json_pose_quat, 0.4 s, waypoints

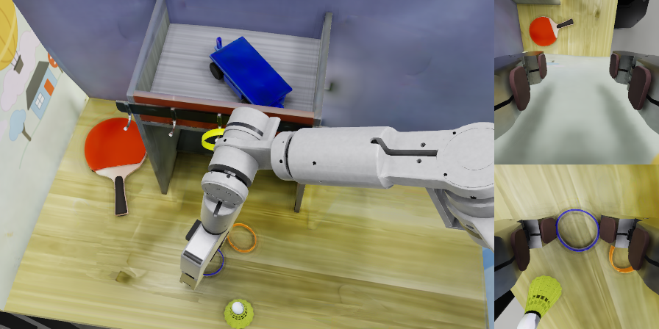R 371 87 13, 6 14 -99, 92 -40 0, 57. L 427 433 514, -1 -3 -100, -100 0 1, 102. Camera 61 -51 1092, 45 7 -89, 15 -99 0
{"right": {"position": [0.371, 0.087, 0.013], "rotation": [0.044, -0.833, -0.548, -0.063], "gripper": 0.057}, "left": {"position": [0.427, 0.433, 0.514], "rotation": [0.011, 0.706, -0.708, 0.007], "gripper": 0.102}}

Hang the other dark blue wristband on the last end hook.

{"right": {"position": [0.370, 0.086, 0.023], "gripper": 0.056}}
